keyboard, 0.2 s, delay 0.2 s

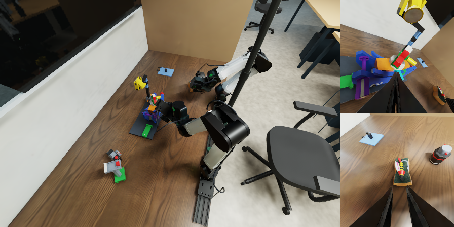R 186 713 809, -21 64 74, 98 11 18, 28. L -55 636 549, -62 25 74, 58 -50 65, 0. Camera 782, 0 79 62, 100 0 0

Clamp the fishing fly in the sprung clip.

R> a1 f4 w4
